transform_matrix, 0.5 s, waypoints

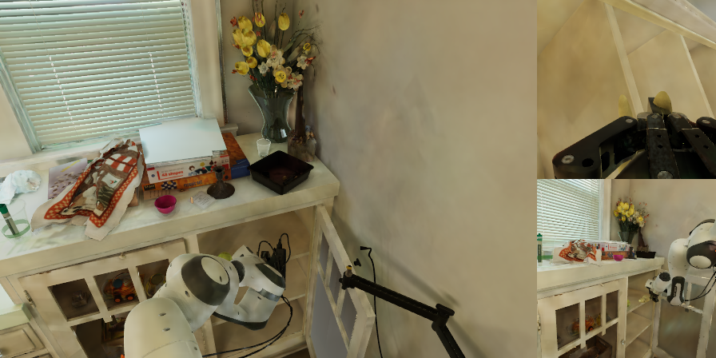R 589 -506 -315, 35 -63 -70, -59 43 -68, 3. Camera -123 -2 718, 67 -46 -58, -57 -82 0
matrix: -0.728 -0.591 0.347 0.589 -0.650 0.433 -0.625 -0.506 0.219 -0.680 -0.699 -0.315; gripper: 0.003

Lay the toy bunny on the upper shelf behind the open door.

matrix: -0.759 -0.524 0.386 0.659 -0.611 0.371 -0.699 -0.527 0.223 -0.767 -0.602 -0.327; gripper: 0.000
